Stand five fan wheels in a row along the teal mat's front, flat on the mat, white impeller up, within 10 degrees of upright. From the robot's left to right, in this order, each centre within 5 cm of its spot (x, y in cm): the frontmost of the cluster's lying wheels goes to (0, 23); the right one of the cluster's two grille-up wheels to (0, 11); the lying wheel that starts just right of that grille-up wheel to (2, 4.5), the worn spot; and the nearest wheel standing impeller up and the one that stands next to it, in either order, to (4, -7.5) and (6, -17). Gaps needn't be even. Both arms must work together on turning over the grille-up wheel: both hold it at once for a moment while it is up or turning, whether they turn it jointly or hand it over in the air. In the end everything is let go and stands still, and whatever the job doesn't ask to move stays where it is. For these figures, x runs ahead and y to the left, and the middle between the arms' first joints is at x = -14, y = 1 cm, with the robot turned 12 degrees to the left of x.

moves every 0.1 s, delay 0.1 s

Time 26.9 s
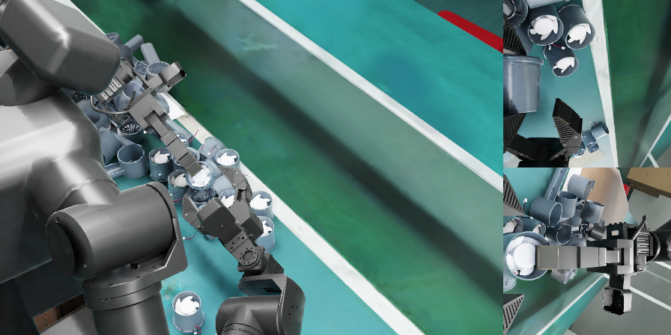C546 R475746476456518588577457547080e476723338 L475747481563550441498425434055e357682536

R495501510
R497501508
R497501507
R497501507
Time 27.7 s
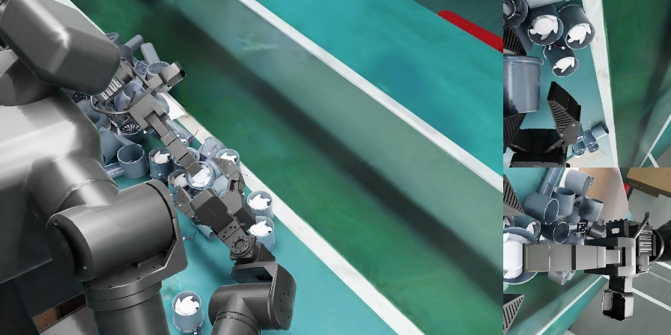C546 R472746482456518588577457547080e475726343 L475747481563550441498425434055e357682536

hold
hold
R500500500500500500460
R500500500500500500460
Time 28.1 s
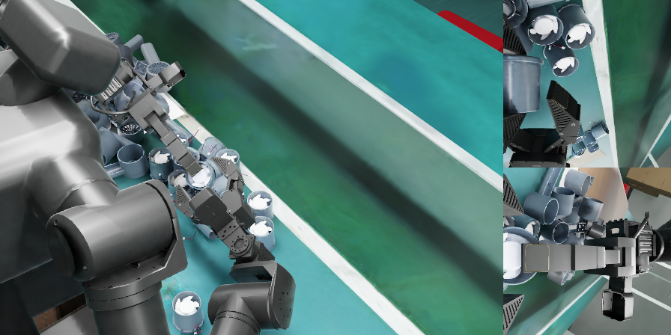C546 R472746482456518588577457547073e475726343 L475747481563550441498425434055e357682536

R500500500500500500468
R500500499500500500486
R500500499500500500487
R500500500500500500487
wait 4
L500499500500500500525
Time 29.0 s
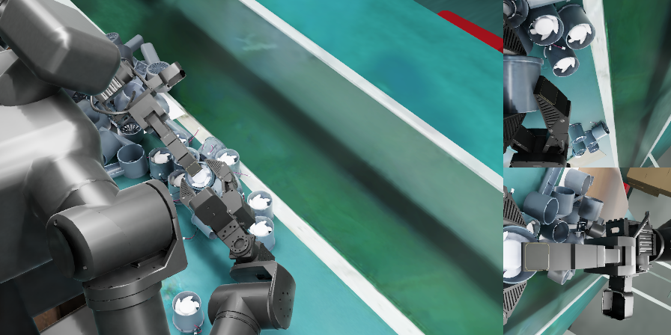C546 R473746482456518588577457547054e475726343 L475747481563550441498425434055e357682536

L500499500500500500525
L500500500500500500521
L500500499500500500509
L490493508
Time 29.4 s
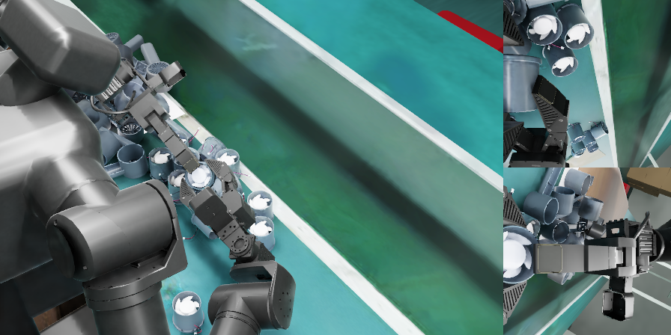C546 R473746482456518588577457547054e475726343 L475747481563550441498425434079e356681536

L481486518
L485490517
R499500494498500500490 L486489516
R499500489497500500490 L480484518
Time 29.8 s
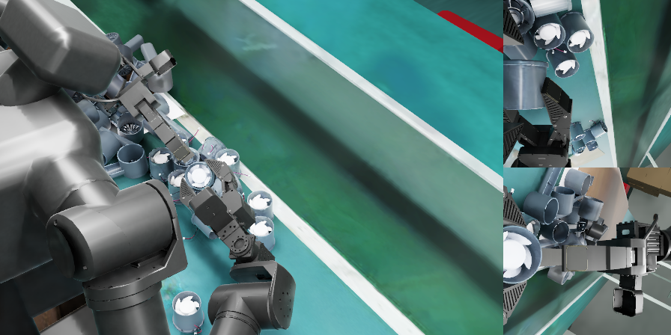C546 R472746482457519588577457547054e475725342 L469741486563549440497424435079e351673535

R499500486496500500490 L477482525
R499500491 L486489515
R486504500493500500490 L486490514
R473510508488500501490 L482486517
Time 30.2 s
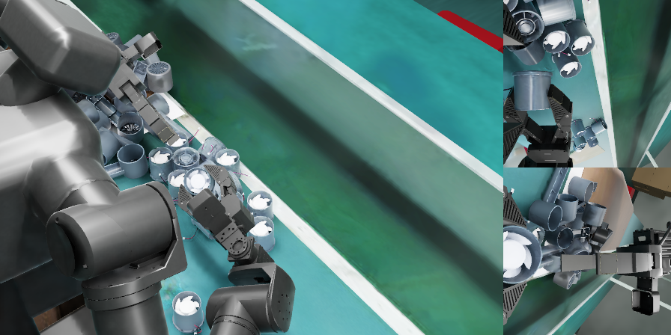C546 R472748479458526587578461549054e475724339 L462736492563549440497424435079e346664533

R472505507491498501490 L485489518
R472504508492498501490 L494496508
R471508511488499501490 L498500502
R468505512489499502490
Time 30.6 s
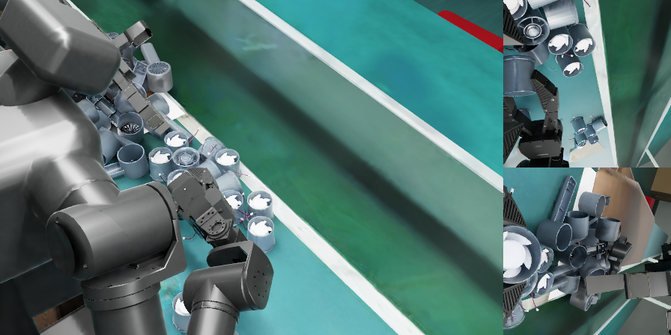C546 R460753481456540581577471556054e472726342 L458733496563550441498425434079e343660531

R468503513490499501490
R466507513488499501490
R467503512490499501490
R467504513490499501490
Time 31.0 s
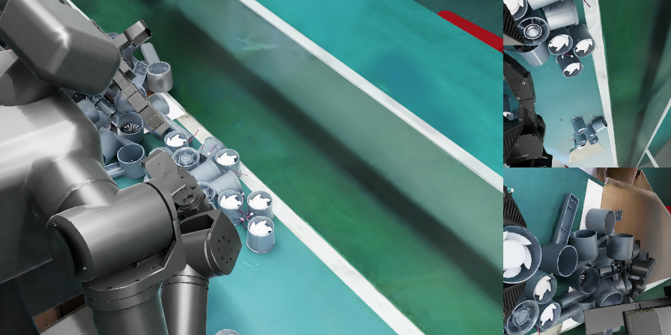C546 R448757485456553573577481560054e469730351 L458733496563550441498425434079e343660531

R466507513488499501490
R467504513489498501490
R469509512490498501490
R472517512490499501490
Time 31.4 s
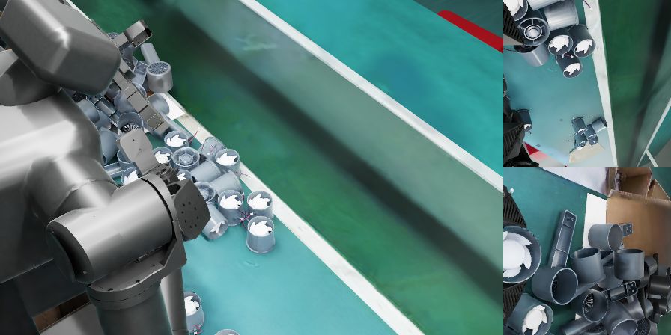C546 R437761489456564562577492563054e467734364 L458733497563550441498425434079e343660531

R473518510491499501490
R483510506495499500490
R491511503498499500490e507500508
R496516502498499500490e508499503
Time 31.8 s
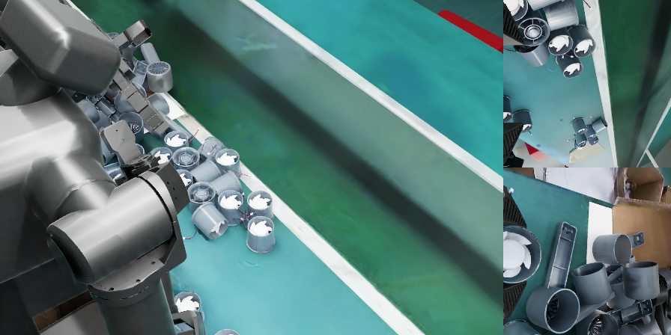C546 R429767492454569556577498564054e465735373 L458733497563550441498425434079e343660531

R499518500
R498514501
R497511500499500500490
R498509500
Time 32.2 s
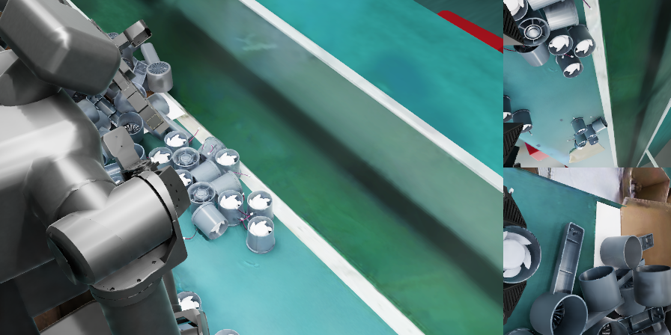C546 R428773492455571554576499565054e467735373 L458733497563550441498425434079e343660531

R498507501e507499502
R498507501499500501490e508499502
R500508500
R500507501
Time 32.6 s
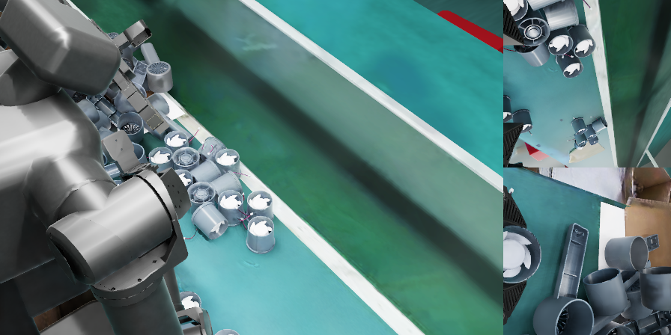C546 R427776492454571554576500565054e468735374 L458733497563550441498425434079e343660531

R499504501
hold
hold
hold
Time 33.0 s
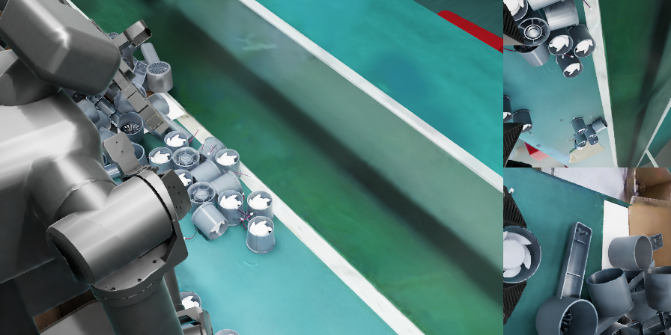C546 R427777492454571554576500565054e468735374 L458733497563550441498425434079e343660531

R499500500500500500527
R500500500500500500527
R500500500500500500523
R500500500500500500510
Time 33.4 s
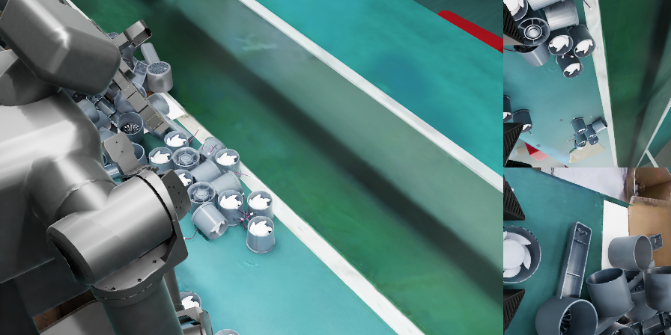C546 R427777492454571554576500565078e468735374 L458733497563550441498425434079e343660531

R502485497
R505470493e516498505
R512458493501499500500e526495508
R520455492501497499500
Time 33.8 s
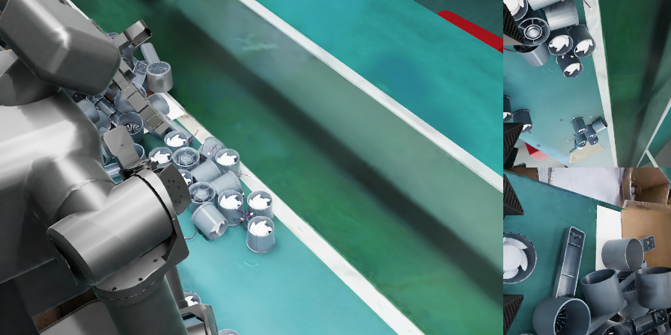C546 R429767489453571553576501565080e473734375 L458733497563550441498425434079e343660531

R529468495501494499500
R536482498501492498500
R535493499500494498500
R535499501500493499500
